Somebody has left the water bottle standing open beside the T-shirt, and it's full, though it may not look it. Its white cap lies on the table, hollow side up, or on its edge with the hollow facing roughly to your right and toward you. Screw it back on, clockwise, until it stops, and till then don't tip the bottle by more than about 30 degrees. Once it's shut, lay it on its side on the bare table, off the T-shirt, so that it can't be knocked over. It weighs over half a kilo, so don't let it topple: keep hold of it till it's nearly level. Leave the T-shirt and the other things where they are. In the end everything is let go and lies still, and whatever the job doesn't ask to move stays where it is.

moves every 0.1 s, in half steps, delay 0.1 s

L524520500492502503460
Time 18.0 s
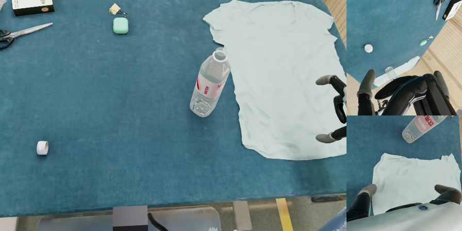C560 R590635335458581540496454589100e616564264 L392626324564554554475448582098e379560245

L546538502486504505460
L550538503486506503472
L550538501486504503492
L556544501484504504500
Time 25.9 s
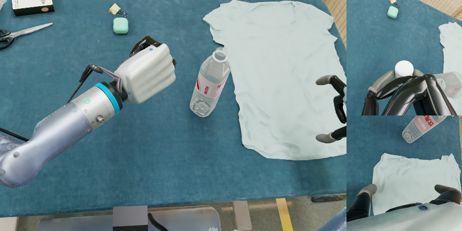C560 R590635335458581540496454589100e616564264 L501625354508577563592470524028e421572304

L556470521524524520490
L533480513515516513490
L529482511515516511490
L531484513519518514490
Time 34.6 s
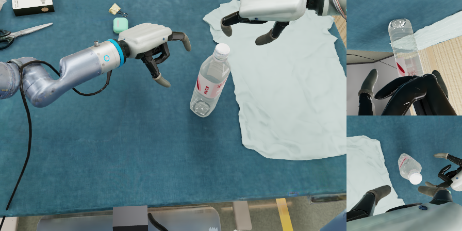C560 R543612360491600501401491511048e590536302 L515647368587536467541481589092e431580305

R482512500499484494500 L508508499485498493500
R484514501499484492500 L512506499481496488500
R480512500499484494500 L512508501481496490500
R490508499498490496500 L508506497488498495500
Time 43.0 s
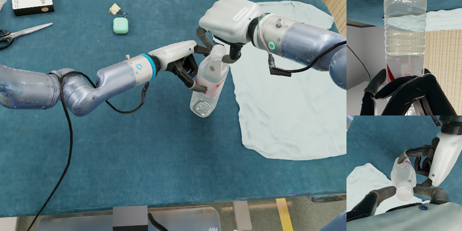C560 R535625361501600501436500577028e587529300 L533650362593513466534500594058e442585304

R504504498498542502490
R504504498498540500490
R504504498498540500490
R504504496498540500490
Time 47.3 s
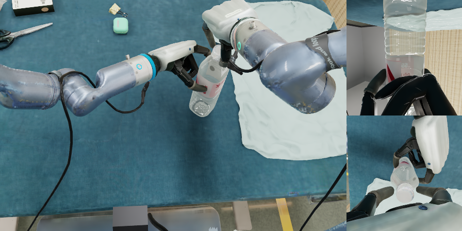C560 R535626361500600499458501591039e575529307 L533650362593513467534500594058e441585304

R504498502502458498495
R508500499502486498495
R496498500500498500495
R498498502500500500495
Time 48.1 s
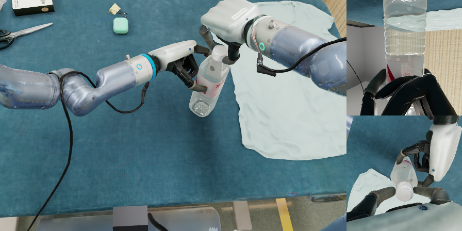C560 R535626361500600500443500582030e585528302 L533650362593513466534500594058e441585304

R498500500500498500495
R498500500500498500495
R500500500500500500495
R500500500500522500508
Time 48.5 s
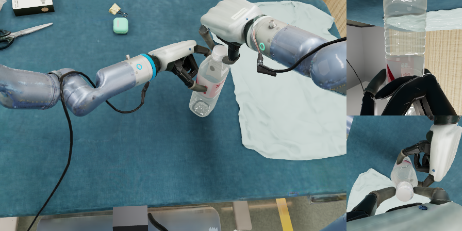C560 R535626361500600500443500582029e582528303 L533650362593513466534500594058e441585304

R500500500500544500500
R500500500500554502500
R502500502500554500500
R504500502500554500500
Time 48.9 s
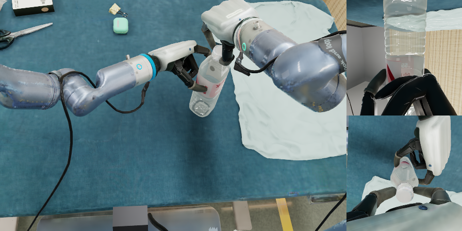C560 R535626361500600499468500595029e572529308 L533650362593513466534500594058e441585304

R504500502500556500500
R506500501500556498500
R508500501500556498500
R508500501502556498500
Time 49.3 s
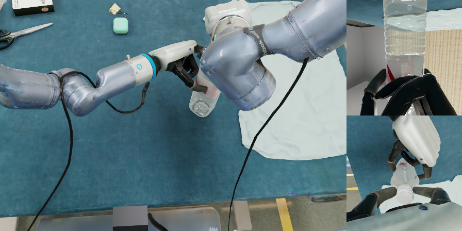C560 R534626361499600499505501600028e555533313 L533650362593513466534500594058e442585304

R510500499500556498500
R512500497500554498495
R510500497500554498495
R511500495498556496495
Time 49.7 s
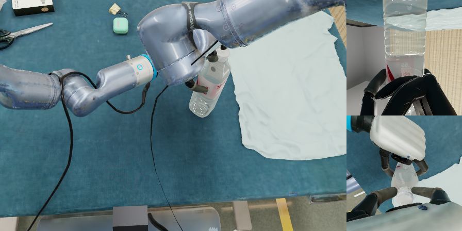C560 R534626362499600500545500589024e542539314 L534650361593513466534500594058e442585304

R511500495498556498495 L498500504
R511500493500534498532 L498500504
R511500491500512496534 L498500504
R509500493498504498519 L498500504
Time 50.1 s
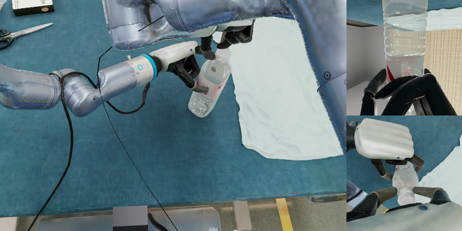C560 R535626361500600500565500576041e534544314 L533650362593513466534501594058e442585304

R502500500500502500506
hold
hold
hold
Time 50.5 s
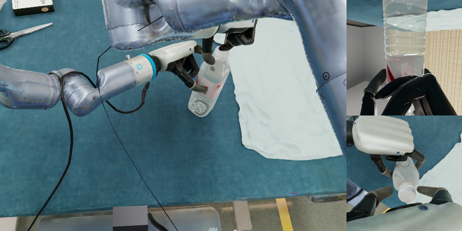C560 R535626361500600500566500575043e536543314 L533650362593513466534500594058e442585304

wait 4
R514478501500496502500
R526454502500494502500
R545450508502492504500
R560462508501488506500
R550476505501492506500
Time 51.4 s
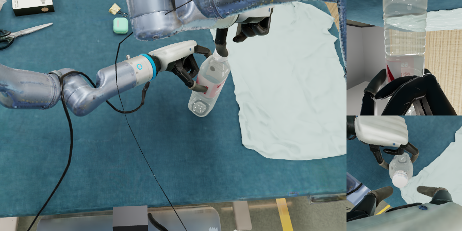C560 R544618361498600500561502579043e545536314 L533650362593513466534500594058e442585304

R550482507501492506500
R558486505499490506500
R568484506502492504500
R562488508502490504500
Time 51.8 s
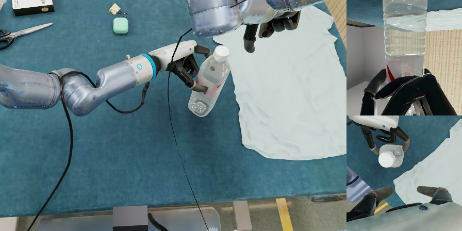C560 R555615362494600500556503582043e560530311 L533650362593513466534500594058e442585304

R556492507499490506500
R552492505500494504500
R540494504502494504500
R532496503500494502500
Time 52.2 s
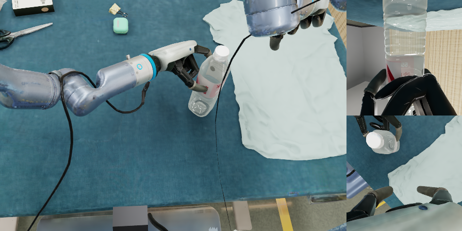C560 R564614363491600500552505585043e571526307 L533650362593513466534500594058e442585304

R528498501500494502500
R520498502
R518500500500496502500
R514500501
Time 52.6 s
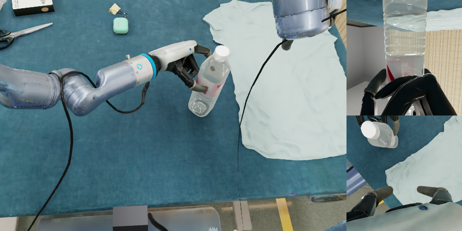C560 R569613363489599500549506587043e577524303 L533650362593513466534500594058e442585304

R516500499500496502500
R514498501
R516498501500496500500
R508500501
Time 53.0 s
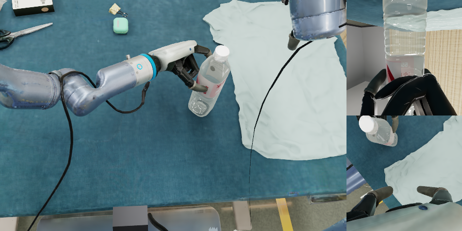C560 R572613364488599499547506588043e580523302 L533650362593513466534500594058e442585304

hold
hold
hold
L490492497507506515490
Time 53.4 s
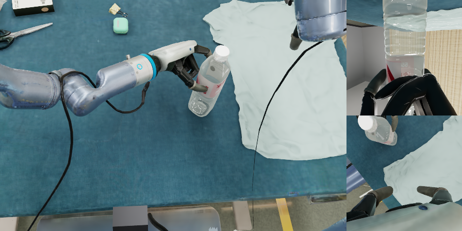C560 R573613364488599499547506588043e580523301 L533650362593513466534500594058e441584305

L478482494511510529490
L470480499511508533490
L472480503511506531490
L476484500513508531490
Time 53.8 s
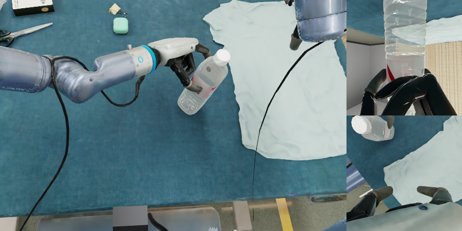C560 R573613364488599499547506588043e580523301 L529648360586535462540499591058e438574308

L478490498513508531490
L480494498515508530490
L482496500515508530490
L482500500517510532490
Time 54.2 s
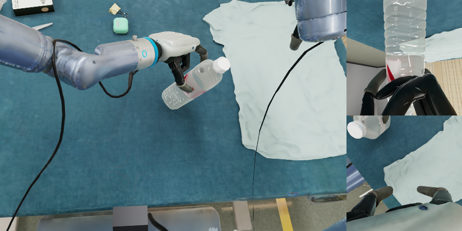C560 R573613364488599499547506588043e580523301 L524647359571559462547501588058e444559310

L484502501519510532490
L484504499519510530490
L486508499519510530490
L486512499521510530490
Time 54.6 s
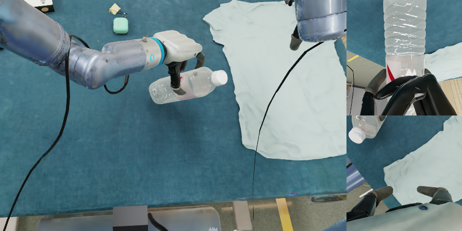C560 R573613364488599499547506588043e580523301 L520649358552578466554501584058e455551308

L488514497521510528490
L488520495521510528490
L488524497521510530490
L490526495521510530490
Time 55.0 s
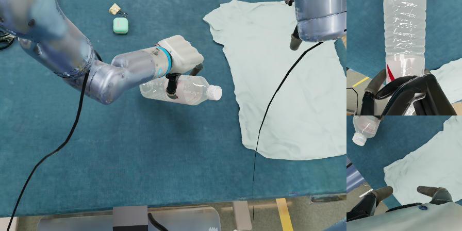C560 R573613364488599499547506588043e580523301 L518653357532591476559500580058e468549304

L490526495523512528490
L490530495523512528490
L490532495525510528490
L492532497525510528490
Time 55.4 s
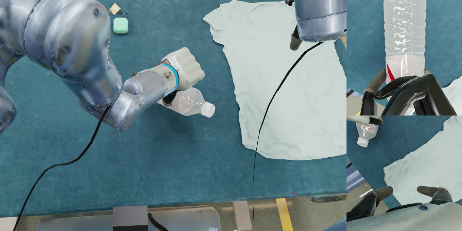C560 R573613364488599499547506588043e580523301 L516659355514598487565501576058e479553298

L494530499524510524490
L496518502517506516490
L496516502515506513490
L495512506515506513490
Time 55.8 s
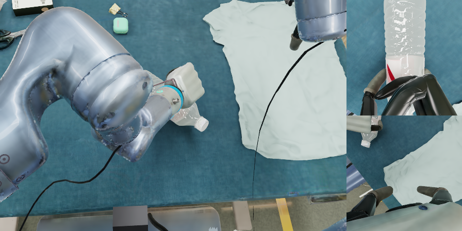C560 R573613364488599499547506588043e580523301 L515665354499600500569501573058e488560291

L498514504513506511490
L498512504513504509490
L497506506511504509490e498520500
L497506506506502505490e489512511
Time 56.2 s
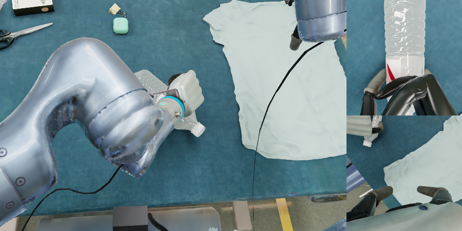C560 R573613364488599499547506588043e580523301 L514668354490599509572501570058e490566288

L499506506
L499506506
L500508504
L498504504
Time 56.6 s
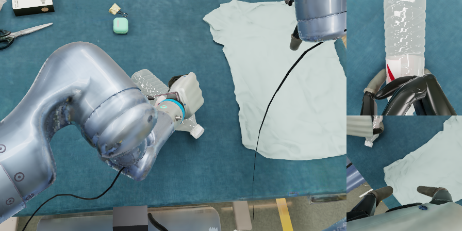C560 R573613364488599499547506588043e580523301 L514670354491599509571500570058e489568289

L496500504e491502509
L496500504e491500509
L498500504
L498500504
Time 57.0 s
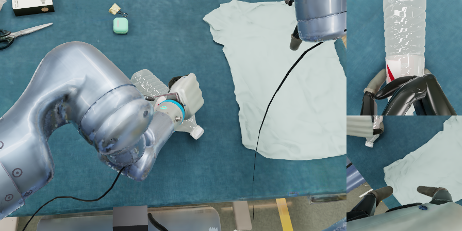C560 R573613364488599499547506588043e580523301 L514670354491599509571500570058e488568290

L498500504
hold
hold
L500498502502500500533
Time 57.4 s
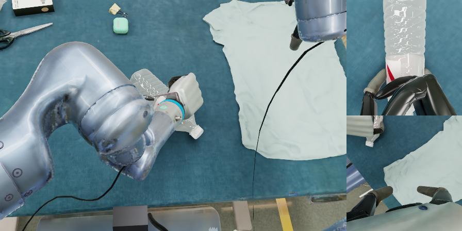C560 R573613364488599499547506588043e580523301 L514670354491599509571500570058e488569290

L500498502502500500533
L500498500500500500526
L498504496498500502506
L498504496
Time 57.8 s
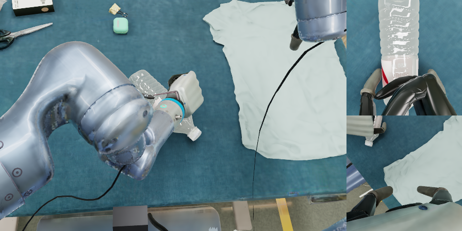C560 R573613364488599499547506588043e580523301 L514669355490599510571500570079e488568290

L500502496
hold
L496478502
L491452507
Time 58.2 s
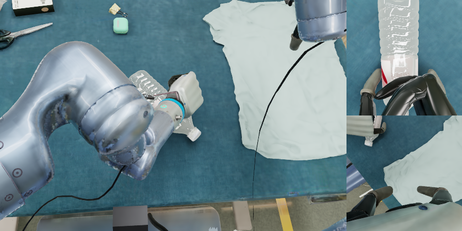C560 R573613364488599499547506588043e580523301 L513669354490599509571501570079e488566290

L488432521
L486432525
L479434526e472438521
L477434528e468438521
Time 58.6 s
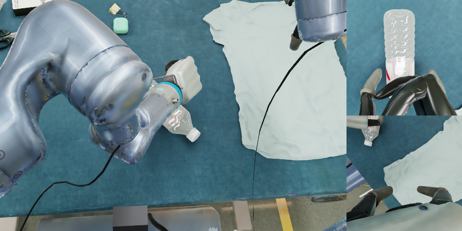C560 R573613364489599499547506588043e580523301 L510656358489599510572500570079e486556293

L486460517
L493486507
L496504498
L496502500
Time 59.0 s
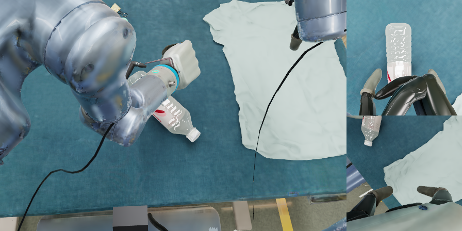C560 R573613364489599499547506588043e580523301 L509651360490599510572500570079e484550295

L496502500
L496502500
hold
hold
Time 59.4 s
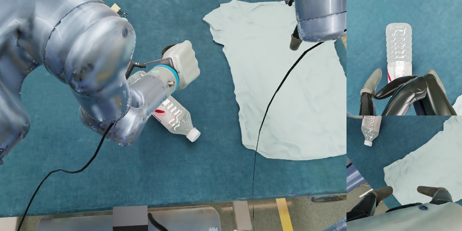C560 R573613364489599499547506588043e580523301 L509651360490599510572500570079e483550295

hold
hold
hold
hold
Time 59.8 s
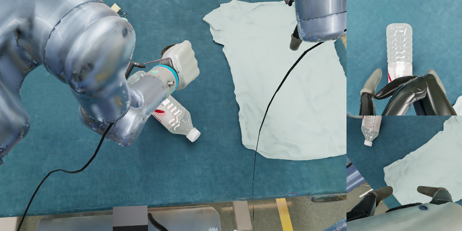C560 R573613364489599499547506588043e580523301 L509651360490599510571500570079e483550295

hold
hold
hold
hold
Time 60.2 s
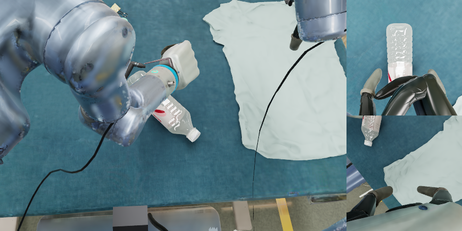C560 R573613364489599499547506588043e580523301 L509651360490599510571500570079e483550295

done
